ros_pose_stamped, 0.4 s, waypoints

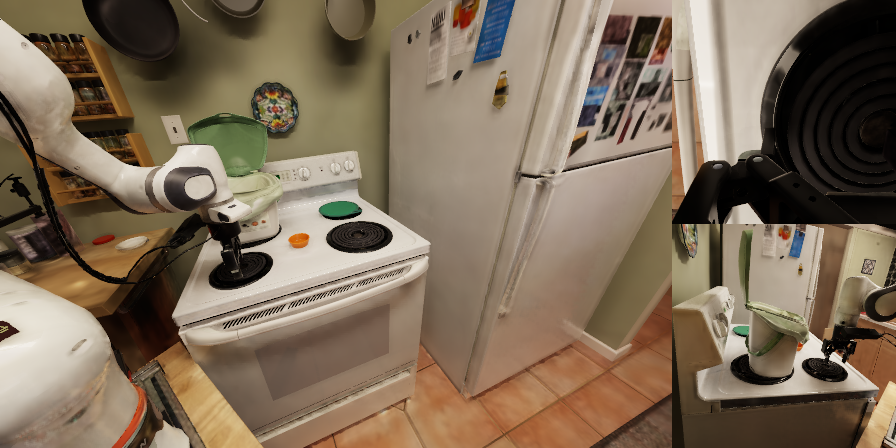R 328 174 29, 0 0 -100, 56 83 0, 79. Camera 98 -396 394, 70 57 -42, 60 -80 -9
pose: {position: {x: 0.3275, y: 0.1737, z: 0.0293}, orientation: {x: 0.295, y: 0.955, z: -0.001, w: 0.002}}
gripper: {position: 0.0794}

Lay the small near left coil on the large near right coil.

pose: {position: {x: 0.3273, y: 0.1737, z: 0.0141}, orientation: {x: 0.296, y: 0.955, z: -0.001, w: 0.001}}
gripper: {position: 0.0796}
